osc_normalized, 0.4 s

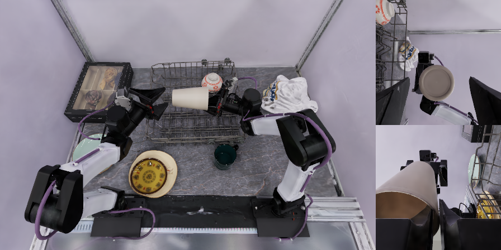R 350 -11 208, 33 94 3, 0 3 -100, 7. L 351 130 251, 85 -52 0, 0 0 100, 84. Camera -109 15 853, 49 3 -87, 1 -100 -3

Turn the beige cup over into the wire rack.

[0.000, 0.001, 0.004, 0.009, 0.003, 0.008, 1.00, -0.008, -0.103, -0.011, 0.000, 0.002, -0.030, -0.99]
